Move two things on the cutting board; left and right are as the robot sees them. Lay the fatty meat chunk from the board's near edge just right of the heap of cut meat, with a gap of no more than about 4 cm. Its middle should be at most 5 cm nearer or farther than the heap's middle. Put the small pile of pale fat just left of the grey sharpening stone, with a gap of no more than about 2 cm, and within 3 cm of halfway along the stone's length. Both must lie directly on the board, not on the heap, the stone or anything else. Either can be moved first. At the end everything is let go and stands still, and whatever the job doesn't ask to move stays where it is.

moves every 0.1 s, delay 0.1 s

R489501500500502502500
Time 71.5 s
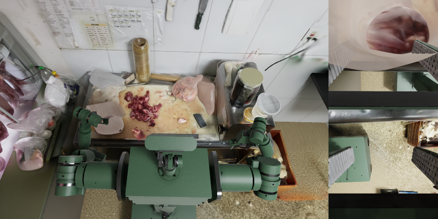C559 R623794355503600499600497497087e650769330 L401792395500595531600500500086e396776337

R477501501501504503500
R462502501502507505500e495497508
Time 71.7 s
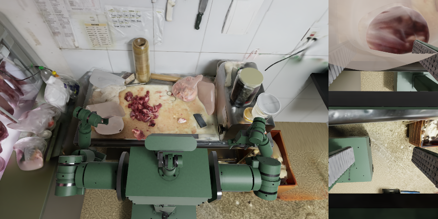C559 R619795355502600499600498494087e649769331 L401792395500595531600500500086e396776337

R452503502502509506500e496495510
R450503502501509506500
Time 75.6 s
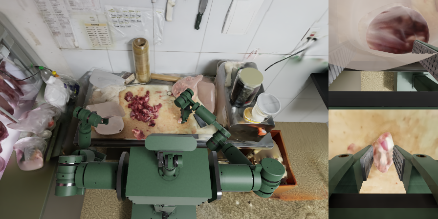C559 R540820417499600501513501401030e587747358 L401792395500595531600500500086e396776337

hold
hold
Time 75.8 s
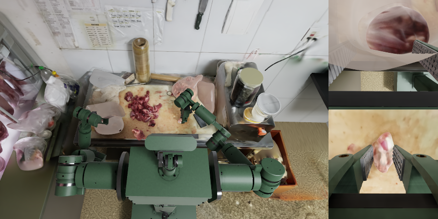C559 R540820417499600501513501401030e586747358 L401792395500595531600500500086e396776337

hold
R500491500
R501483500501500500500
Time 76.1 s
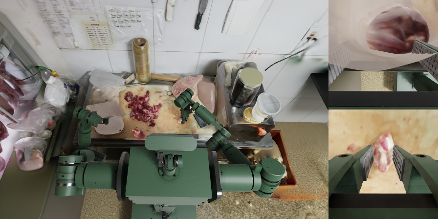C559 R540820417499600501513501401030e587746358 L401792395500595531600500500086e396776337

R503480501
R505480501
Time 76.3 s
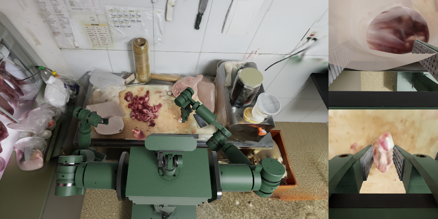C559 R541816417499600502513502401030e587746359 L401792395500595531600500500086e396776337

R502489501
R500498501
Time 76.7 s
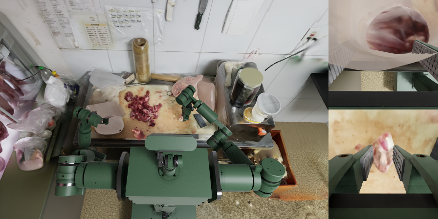C559 R542812417499600502513502401030e588745360 L401792395500595531600500500086e396776337

R511500497
R522500494500501500500
R529504492499502500500
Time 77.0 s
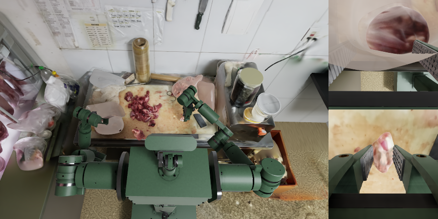C559 R545812416499600502513502401030e591747360 L401792395500595531600500500086e396776337

R533506491499502500500
R523513496
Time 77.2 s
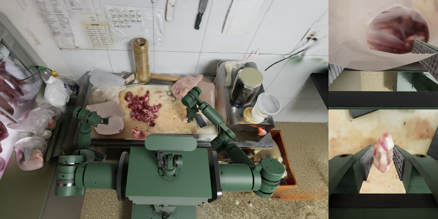C559 R552812414499600501511501401030e596751359 L401792395500595531600500500086e396776337

R511520501
R506517501e499509493
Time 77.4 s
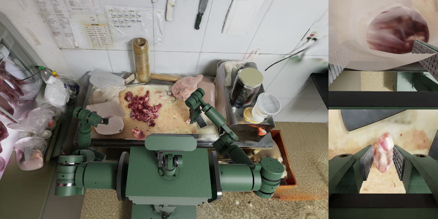C559 R555816414499600501510501401030e599754357 L401792395500595531600500500086e396776337

R504513501e497507494
R500507500
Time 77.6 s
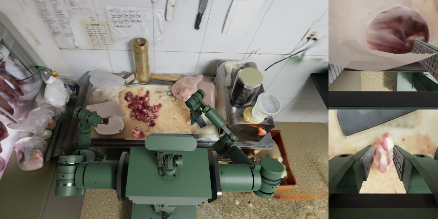C559 R557819415499600501510501401030e599755356 L401792395500595531600500500086e396776337

hold
hold
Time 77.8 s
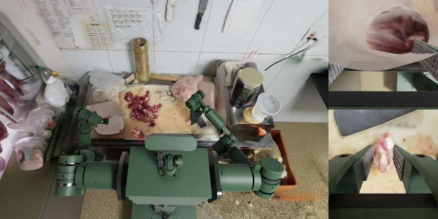C559 R557820415499600501510501401030e599756356 L401792395500595531600500500086e396776337

hold
R500500500500500500525
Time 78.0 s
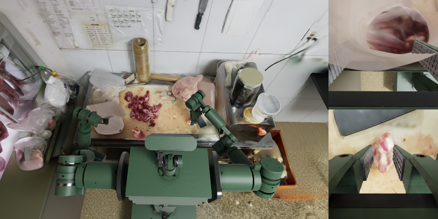C559 R557820415499600501510501401030e599756356 L401792395500595531600500500086e396776337

R500500500500500500525
R500495500500500500519
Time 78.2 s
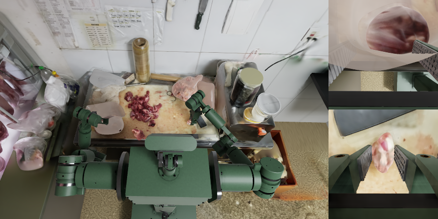C559 R557820415499600501510501401035e599756356 L401792395500595531600500500086e396776337

R500490500500500500505
R500477500
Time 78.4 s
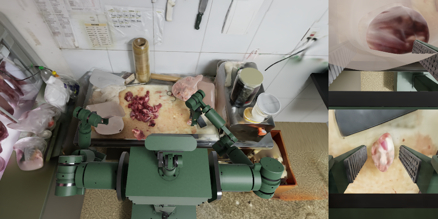C559 R557819414499600501510501401053e599755356 L401792395500595531600500500086e396776337

R500467499
R496462493501500500506
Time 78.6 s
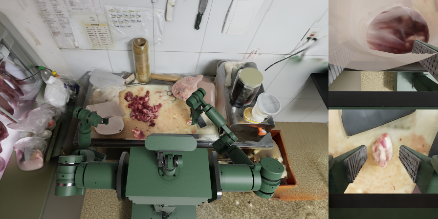C559 R557813414499600501510501401053e598754357 L401792395500595531600500500086e396776337

R492458485501500500506
R491467484500500500510e486496500
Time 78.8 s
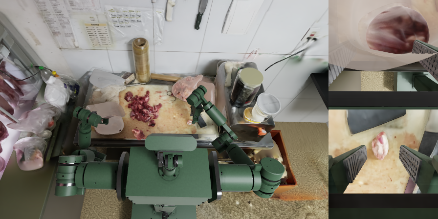C559 R556804412500600501510501401055e597752359 L401792395500595531600500500086e396776337

R492478485500500500508e486499497
R495489491500500501506
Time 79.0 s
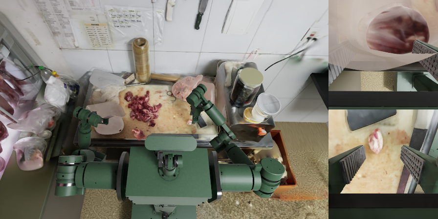C559 R555798408500600501510501401059e595751359 L401792395500595531600500500086e396776337

R499498499
hold
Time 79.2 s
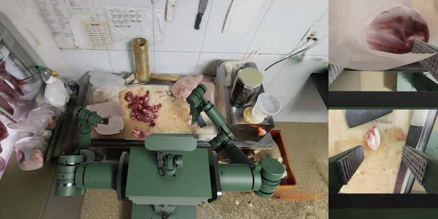C559 R554796407499600501510501401062e594751358 L401792395500595531600500500086e396776337

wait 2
L510500496500497500500
L521500491501495500500
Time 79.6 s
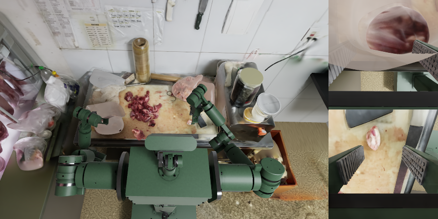C559 R554796407499600501510501401062e594751358 L402792395499595531600501501086e397777337

L535501487502493500500
L545503484502490501500
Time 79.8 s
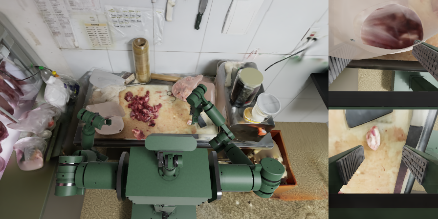C559 R554796407499600501510501401062e594751358 L405792393498595532600501504086e400777337

L552506485502490501500
L556508486502490500500
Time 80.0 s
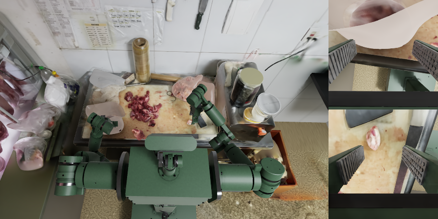C559 R554796407499600501510501401062e594751358 L418793389494594533599501515086e409779336

L556511488502488500500
L554514491502486501500
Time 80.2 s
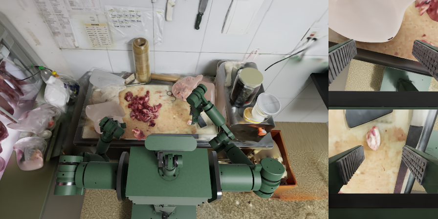C559 R554796407499600501510501401062e594751358 L430795386491594534597501524086e417780333

L554516493502486501500e548503472
L555518495503487500500e549501469
